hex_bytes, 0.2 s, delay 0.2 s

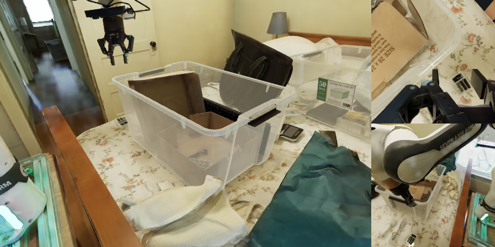R -271 221 876, 6 93 -36, -100 7 2, 47. Camera 538, -3 51 86, 100 5 0

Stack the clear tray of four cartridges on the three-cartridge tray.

8D16D77F57A581093277F
